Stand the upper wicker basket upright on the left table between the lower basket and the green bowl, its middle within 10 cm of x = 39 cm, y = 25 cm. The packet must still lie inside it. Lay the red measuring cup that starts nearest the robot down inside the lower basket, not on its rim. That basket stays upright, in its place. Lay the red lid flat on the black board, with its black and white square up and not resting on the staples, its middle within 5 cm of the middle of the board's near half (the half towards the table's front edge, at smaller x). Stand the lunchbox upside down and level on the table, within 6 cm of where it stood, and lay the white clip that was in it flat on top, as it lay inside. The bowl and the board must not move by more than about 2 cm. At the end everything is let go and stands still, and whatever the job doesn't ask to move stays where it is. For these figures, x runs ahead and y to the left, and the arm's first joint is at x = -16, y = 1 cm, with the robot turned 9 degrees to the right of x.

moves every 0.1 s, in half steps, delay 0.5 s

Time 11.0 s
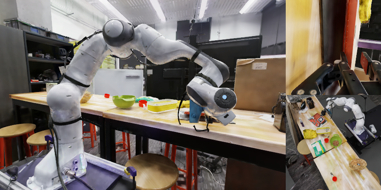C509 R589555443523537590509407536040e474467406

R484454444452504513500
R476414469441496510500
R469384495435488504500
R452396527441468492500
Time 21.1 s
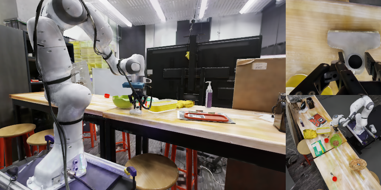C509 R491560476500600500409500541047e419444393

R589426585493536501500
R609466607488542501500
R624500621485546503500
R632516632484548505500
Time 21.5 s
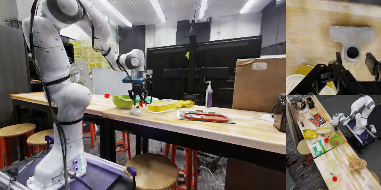C509 R493547478502600502410501543047e418444391

R634522636484548505500
R635524634487548504500
R606556603487536504500
R577588572488526505500
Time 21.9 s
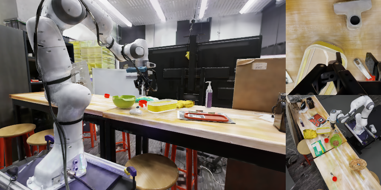C509 R505535489506600503420503560047e423445399

R545604539490514506500
R527600521493508505500
R519578515
R514558512
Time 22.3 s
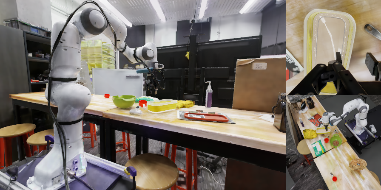C509 R523537506507600499436505577047e437449417

R509536509
R504524509
R503518508
R501516507
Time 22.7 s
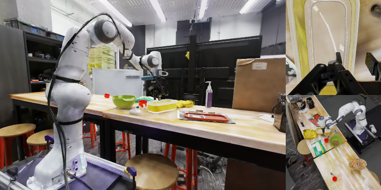C509 R527551510505600495441507580047e444454427

R501516507
R501514507
R501512507
R500506509
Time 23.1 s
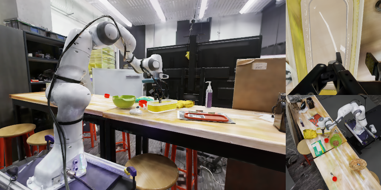C509 R528554510505600494441508581047e446456429

R500500509
R501496507
R500496504
hold
hold
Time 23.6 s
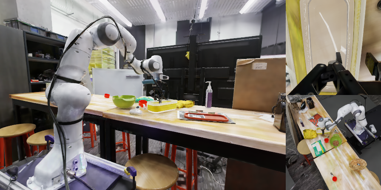C509 R528556510504600494442508581047e446456430

hold
hold
R499500497499498502460
R499500497499498502460
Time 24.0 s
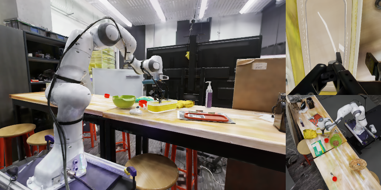C509 R529556511505600495442507581047e446457430

R499498497499498502460
R499498497499498502466
R499498497499498502475
R497500496499500502485
R487492486499494502494
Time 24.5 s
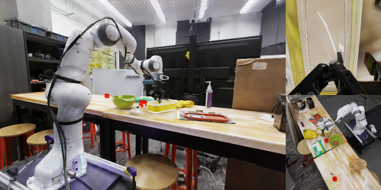C509 R529556511504600495442507581034e446457430

R475484475499488502500
R468466465514486512500
R462448455528486524500
R468434449543490534496
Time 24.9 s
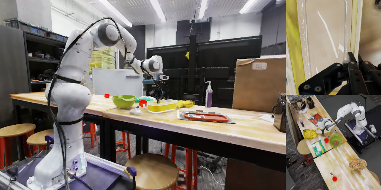C509 R529556511504600495441507581004e446457430

R476426447549492539496
R483432450552494543496
R486442457554496544496
R493454465554498544496
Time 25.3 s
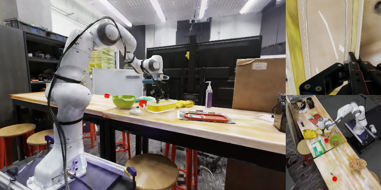C509 R527554511499600499436500577004e446455428

R500464470554500544496
R507470474551500545496
R515478476551500545496
R523488478550500547496
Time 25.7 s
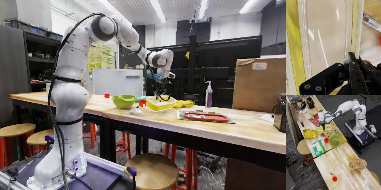C509 R525544505475593526438464570004e447453420

R528494481550500547496
R531502480549500548496
R532506478549500548496
R531516480545500544496
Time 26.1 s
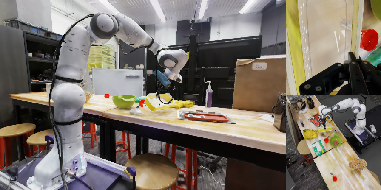C509 R525538500454574550450432554004e452454417

R527522483539500538496
R519522490527500530496
R513518496519500524496
R507508499510498515496
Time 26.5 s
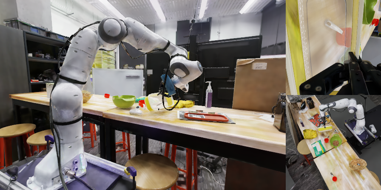C509 R527536497441548565467412535004e462460416

R504500500504498509496
hold
hold
hold
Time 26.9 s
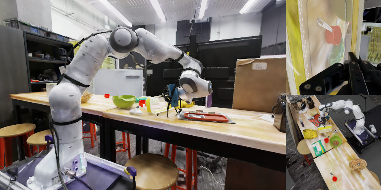C509 R531540494435522573484402515004e474469416

hold
R500502496495502504496
R499502497495502504496
R497502496
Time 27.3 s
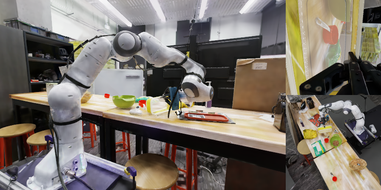C509 R531540495434517573487401511004e477472416

R496502498
R496504500
R496504500
R496504500
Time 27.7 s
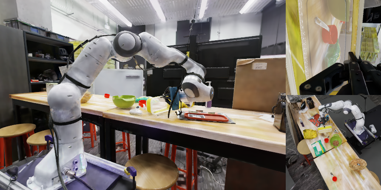C509 R532540495434516573488401511004e477473415

R496504498
R498502499498500499540
R498502499498500499540
R500500500500500500540
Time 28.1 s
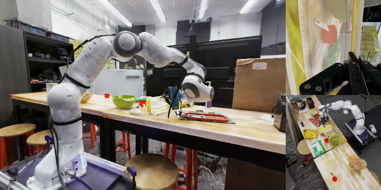C509 R532540495434515573490401512004e477473415

R500500500501500498540
R512496486491500491540
R526492473483500484540
R534480466466500466540
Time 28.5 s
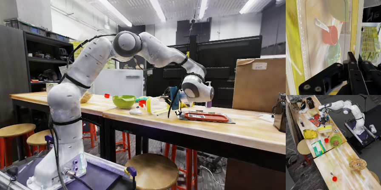C509 R531540494434516573490401512011e477473415

R538470466450502453539
R527460478440502442530
R514452494434502436521
R500456504432500435513
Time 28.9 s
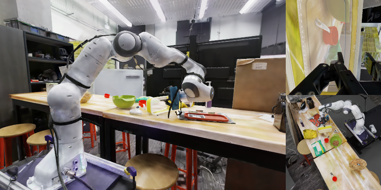C509 R532541493433519572488402514050e476471415

R491466509434502436500
R479482514436502437500
R474496516435502439500
R467506521437502440500
